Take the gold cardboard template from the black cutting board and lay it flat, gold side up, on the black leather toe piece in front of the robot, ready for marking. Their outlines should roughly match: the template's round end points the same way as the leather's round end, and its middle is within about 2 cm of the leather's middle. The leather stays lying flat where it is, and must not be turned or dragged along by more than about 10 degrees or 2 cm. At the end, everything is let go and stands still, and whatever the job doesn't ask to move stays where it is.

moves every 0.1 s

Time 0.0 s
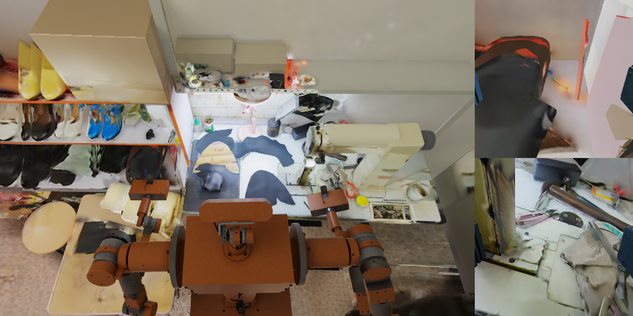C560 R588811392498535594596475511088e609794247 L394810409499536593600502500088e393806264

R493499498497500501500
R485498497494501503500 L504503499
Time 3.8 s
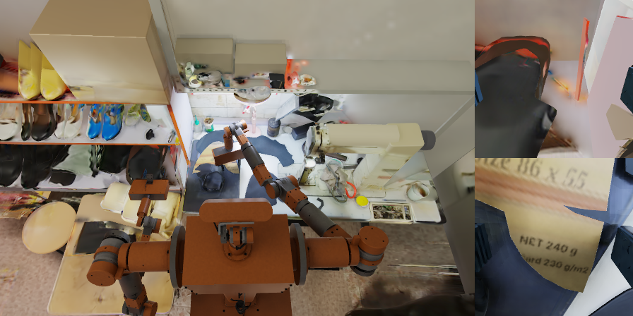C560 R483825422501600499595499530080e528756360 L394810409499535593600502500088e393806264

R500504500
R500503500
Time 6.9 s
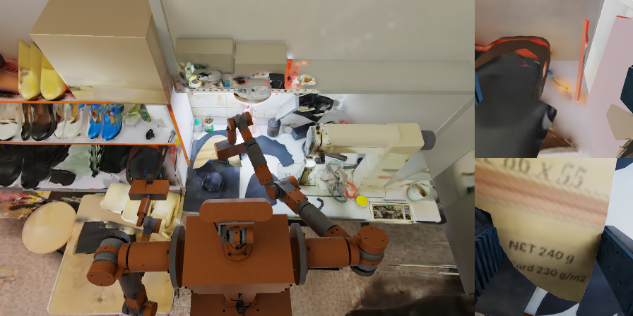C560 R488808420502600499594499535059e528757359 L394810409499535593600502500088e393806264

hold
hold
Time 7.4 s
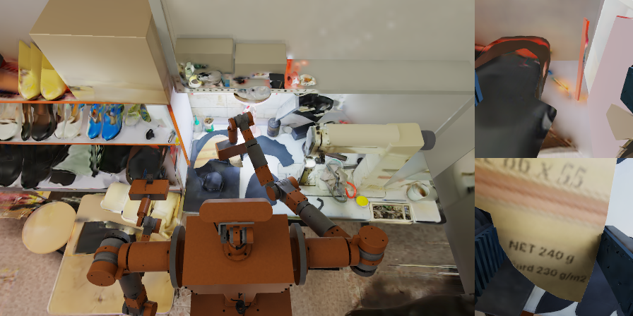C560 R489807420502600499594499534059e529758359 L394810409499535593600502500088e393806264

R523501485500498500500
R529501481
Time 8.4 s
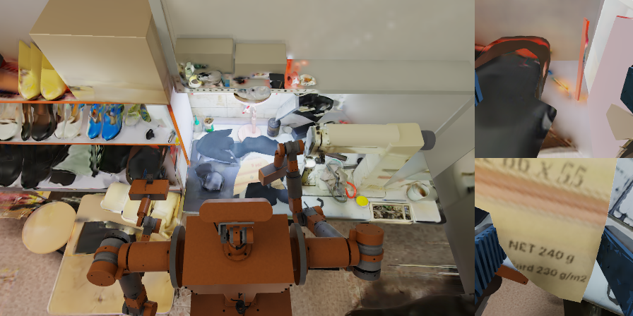C560 R537809389502600500590498544059e558793342 L394810409499535593600502500088e393806264

R542527474
R530539481500499500500
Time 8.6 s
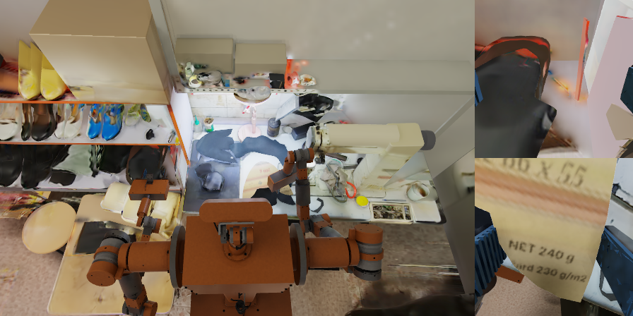C560 R545813385503600501590497544059e564797337 L394810409499535593600502500088e393806264

R517540487
R510536492
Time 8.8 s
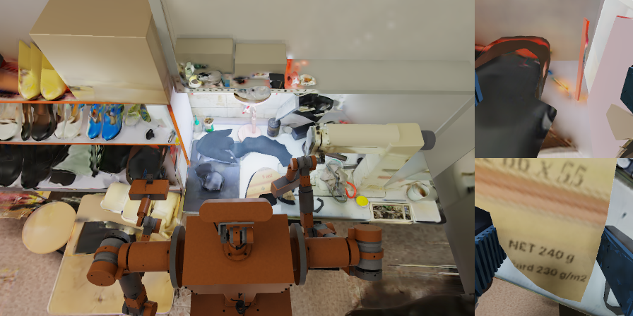C560 R548824382502600501589498545059e568802328 L394810409499535593600502500088e393806264

R505526495
R502518497
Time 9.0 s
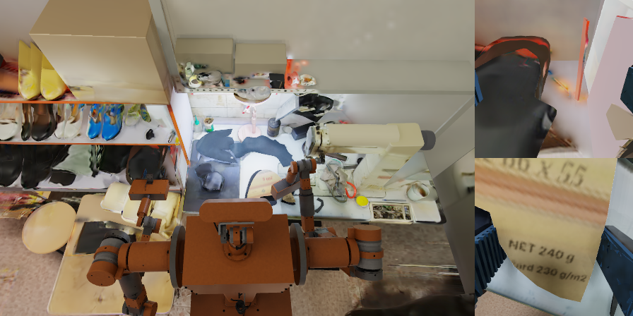C560 R549828382502600500589498545059e569803325 L394810409499535593600502500088e393806264

R500511499
R500508499
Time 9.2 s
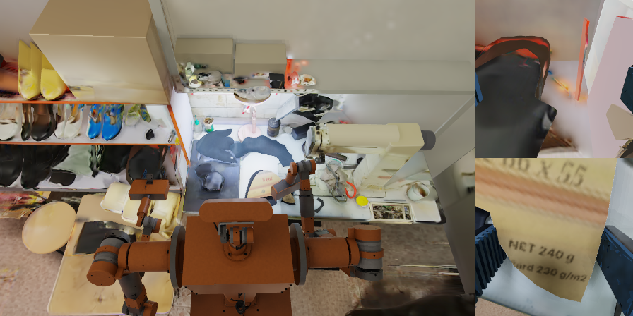C560 R549830382502600500589498545059e569804324 L394810409499535593600502500088e393806264

R500504499
hold
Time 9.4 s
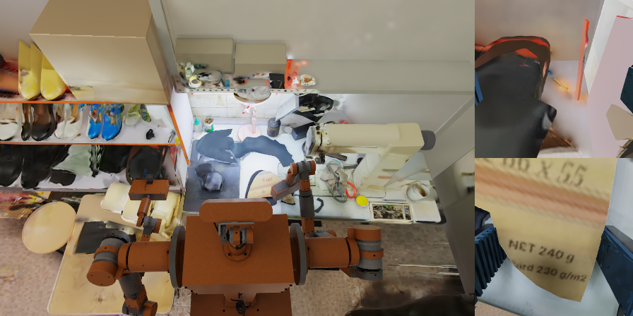C560 R549831382502600500589498545059e569804323 L394810409499535593600502500088e393806264

hold
hold
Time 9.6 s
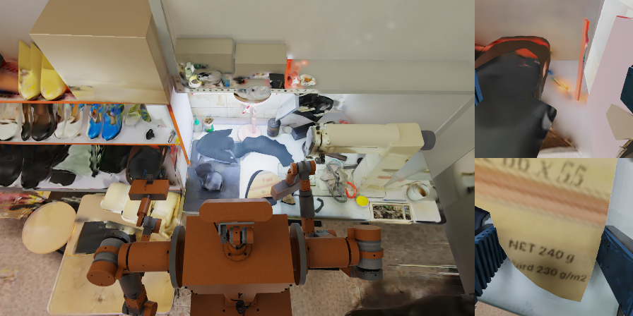C560 R549831382502600500589498545059e569804323 L394810409499535593600502500088e393806264

R500500500500500500514
R500500500500500500513
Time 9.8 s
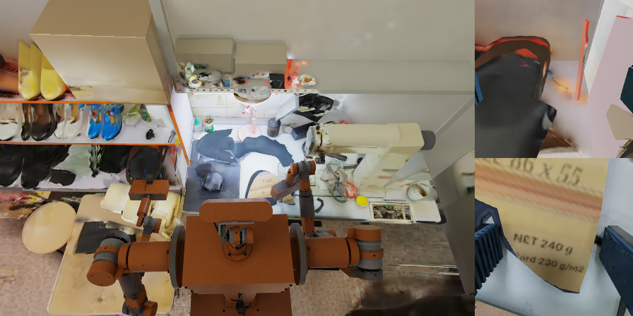C560 R549831382502600500589498545068e569804323 L394810409499535593600502500088e393806264

R500500500500500500507
hold
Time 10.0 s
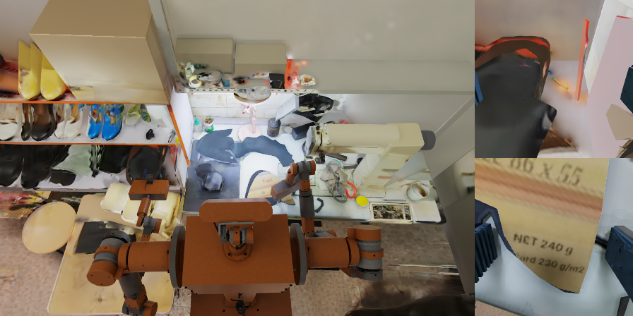C560 R549831382502600500589498545072e569804323 L394810409499535593600502500088e393806264

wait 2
R500494500
R500488500
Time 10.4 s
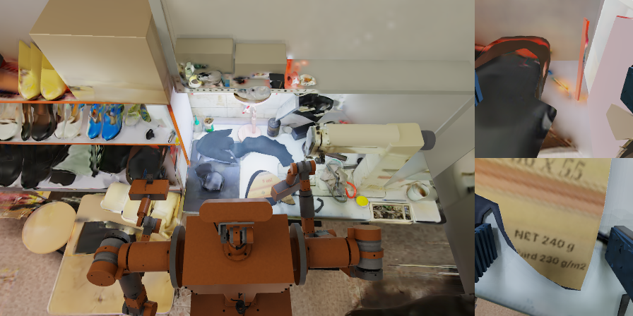C560 R549830381502600499589498545072e569804324 L394810409499535593600502500088e393806264

R499479500
R499472500
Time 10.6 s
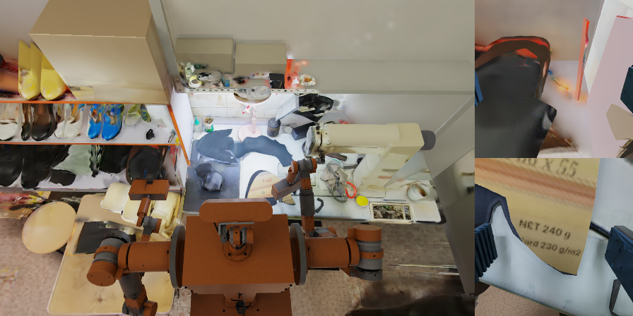C560 R550825381503600499589498545072e569802327 L394810409499535593600502500088e393806264

R495467493
R492465486
